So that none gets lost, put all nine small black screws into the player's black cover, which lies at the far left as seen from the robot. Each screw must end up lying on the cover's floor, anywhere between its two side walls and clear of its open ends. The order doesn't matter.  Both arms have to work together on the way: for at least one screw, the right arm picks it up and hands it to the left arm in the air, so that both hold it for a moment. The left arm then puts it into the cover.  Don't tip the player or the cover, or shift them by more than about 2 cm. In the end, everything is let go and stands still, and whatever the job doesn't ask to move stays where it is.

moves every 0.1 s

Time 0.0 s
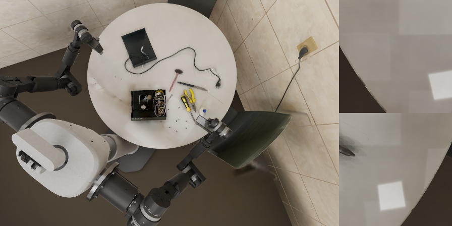C583 R555816263501600498581498442080e524795204 L383814391499600501580501440080e343795339

R493500504500493500500e500500499
R475500513501477499500e501500498
R451502520501459499500e500500496
R433504519501447500500e501500494
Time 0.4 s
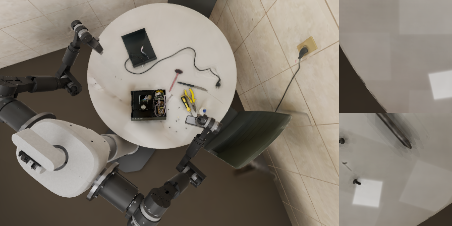C583 R539817269501600500599499485080e523795203 L383814391499600500580501440080e343795339

R428506511500446500500e502499494
R438507501499454500500e502499494
R461505497499471501500e502499496
R487502497499490500500e502500498
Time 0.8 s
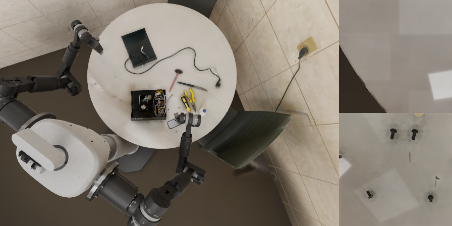C583 R516818271499600501591501540080e523795201 L383814391499600500580501440080e343795339

R500501498
R503501499
R503501500
R503501499
R502500499
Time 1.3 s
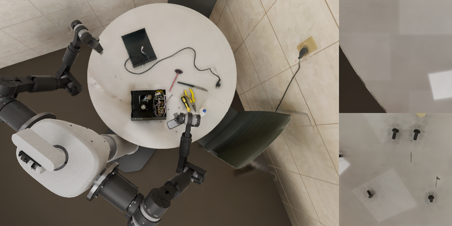C583 R516818271499600500591500541080e523795201 L383814391499600501580501440080e343795339

hold
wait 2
R501500503501497500500e504498500
R501500509502488499500e513492501
R502500516503478498500e525483502
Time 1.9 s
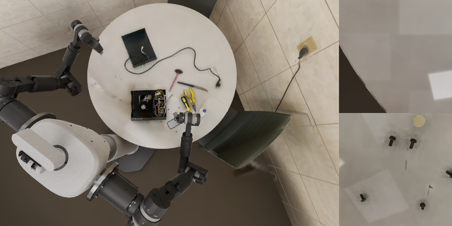C583 R516819274500600503585499553080e528792201 L383814391499600501580501440080e343795339

R504500519503470497500e536474503
R508502517501465496500e544466502
R512506512500464496500e548459500
R517509505499465497500e549454496
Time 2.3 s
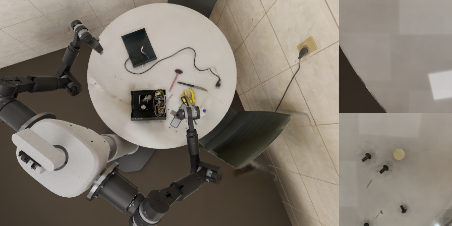C583 R517821281500600506545495589080e545778201 L383814391499600501580501440080e343795339

R524510496497468497500e546451493
R530511490496473498500e542450490
R532510487496479499500e536453488
R531507486497484499500e528459487
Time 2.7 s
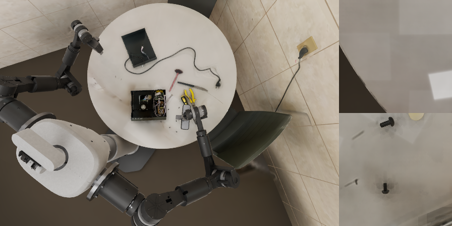C583 R525826278499600502509498600080e560761198 L383814391499600501580501440080e343795339

R528504487498490499500e520468488
R519502491499495500500e512481492
R508501497e504493497
R502500499
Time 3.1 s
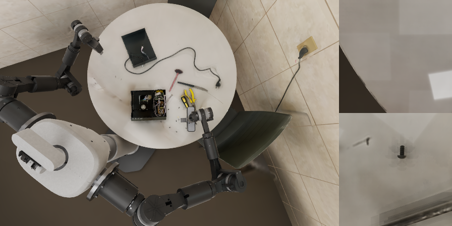C583 R533827274499600500499500600080e566752194 L383814391499600501580501440080e343795339

hold
hold
hold
R500500500500500500460 L500500500500500500460
R500500500500500500460 L500500500500500500460
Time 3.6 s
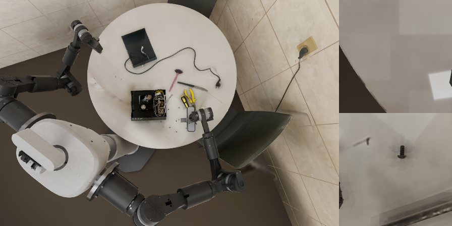C583 R533827274499600500499500600054e566752194 L383814391499600501580501440055e343795339

R500500500500500500460 L500500500500500500460
R500500500500500500467 L500500500500500500468
R500500500500500500480 L500500500500500500481
R500500500500500500493 L500500500500500500493
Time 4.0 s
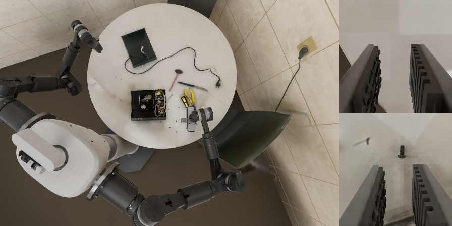C583 R533827274499600500499500600014e566752194 L383814391499600501580501440016e343795339

hold
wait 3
R500501501
R499503501
R498503501
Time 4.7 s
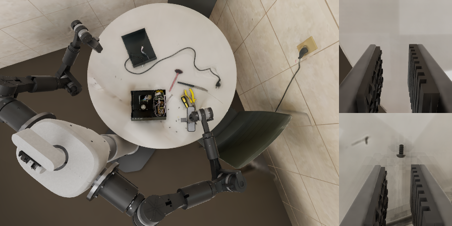C583 R533828274499600500500500600013e566752194 L383814391499600501580501440015e343795339

R499503501
R500503501
R500503500 Le507500495
R499503500 Le508500495
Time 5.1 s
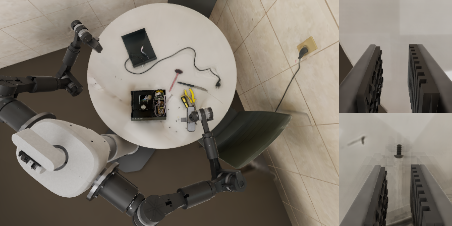C583 R533828274499600500500500600013e566753195 L383814392499600501580502440015e344795338

R499502500
R500502500
R500503500
R500503500
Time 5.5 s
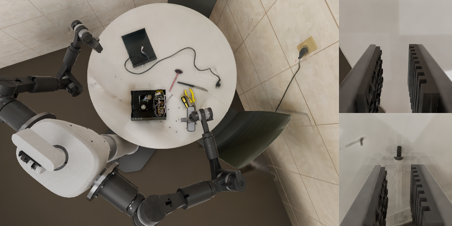C583 R533829274499600500500500600013e565753195 L383814391499600500580501440015e344795337

R500503500
R500503500
R499502500 Le506500496
R499502500 Le506500496
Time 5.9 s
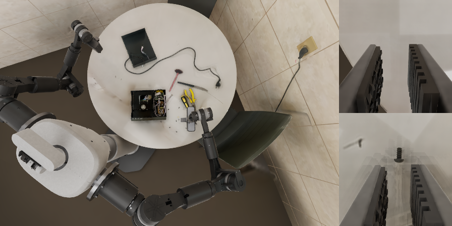C583 R533830274499600500500500600013e565753195 L383814391499600501580501440015e345795337

R500503500
R500502500
hold
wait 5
R500502500
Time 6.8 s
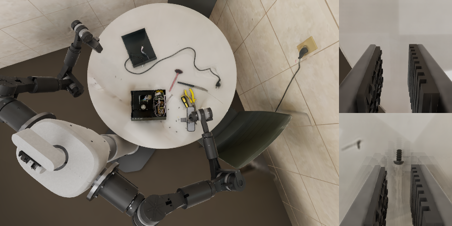C583 R533831275499600500500500600013e565754195 L383814391499600500580501440015e346795336

R500504500
R499506499
R499506500
R500505500
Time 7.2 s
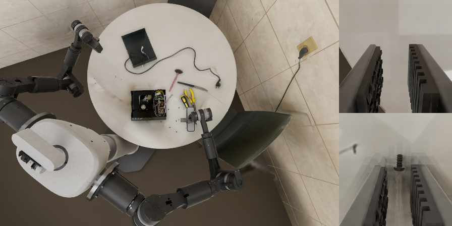C583 R533833274499600500500500600013e565755194 L383814391499600500580501440015e346795336

R500505500
R500504500
R500502499
R500501499
hold
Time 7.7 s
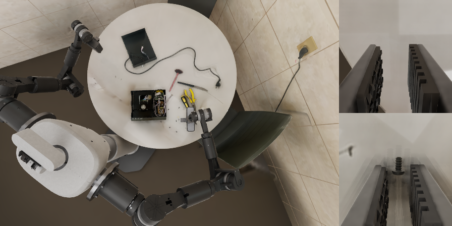C583 R533834275499600500500500600012e564755194 L383814391499600500580501440015e346795336

R499501500500500500495
R500501500500500500495
R500501499500500500495
R500501499500500500495
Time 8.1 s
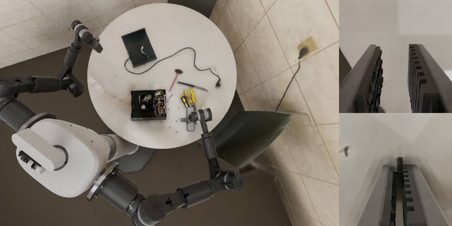C583 R533834275499600501500499600004e564755194 L383814391499600500580501440015e346795336

hold
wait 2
R499495499499500500508
R499489499
R500486501
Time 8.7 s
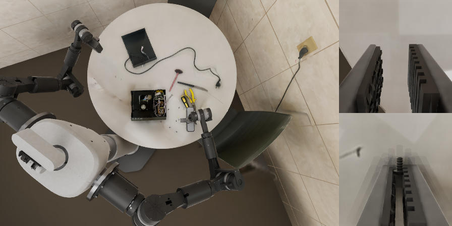C583 R533833274499600499499501600005e564755195 L383814391499600500580501440015e346795336

R501485501
R501485501
R501491501
R501497501
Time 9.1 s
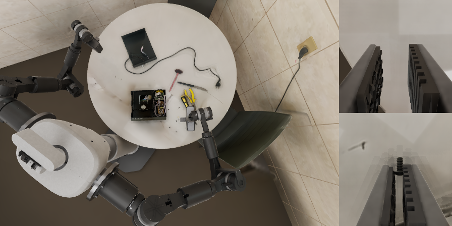C583 R532828275499600500499500600005e565753196 L383814391499600500580501440015e346795336

R500500500
hold
R498499506501500500500e498503503
R492496523504501500500e491510513
R484493545507503500500e481520525
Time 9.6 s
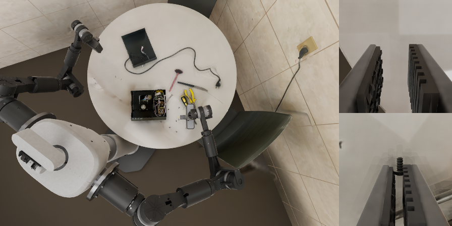C583 R531826282500600504501496600005e562756199 L383814391499600500580501440015e346795336

R474489563510505502500e470529537
R464485573512507504500e459535544
R457482576511510506500e447538548
R452481573510513510500e437537550
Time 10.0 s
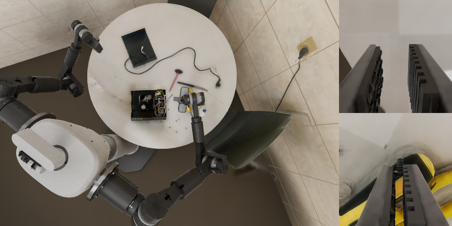C583 R520819312497598521515480597004e544769217 L383814391499600500580501440015e346795336

R449482567508516513500e429533547
R449486555504517515500e423528544
R449491542501516516500e422521538
R449498529498515517500e426514531
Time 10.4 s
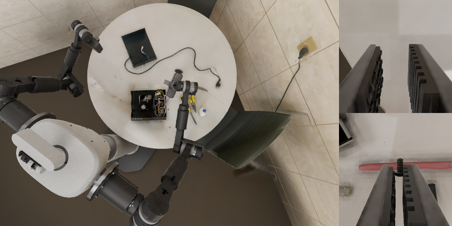C583 R502814333485595527543482588004e515779234 L383814391499600500580501440015e346795336

R452502520496514517500e432508525
R457506511494511515500e443503519
R465506505495508512500e457500513
R477502503497504508500e474499507
